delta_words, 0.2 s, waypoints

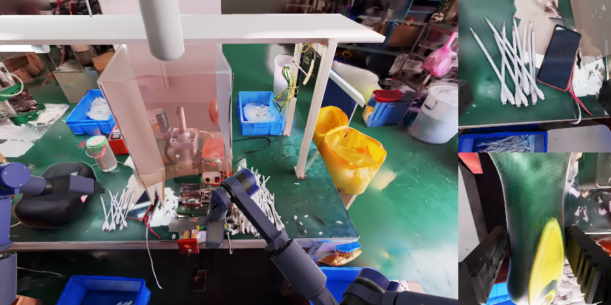R -52 682 375, -12 96 27, 6 -26 96, 36. L -468 591 450, 20 84 50, 97 -24 3, 82. Base. Camera 793, 0 67 74, 100 0 0

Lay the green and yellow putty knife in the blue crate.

R right 41 up 59 near 75 tipnear 4 cw 7 tipright 1 close 36 L down 1 tipaway 0 B500500500
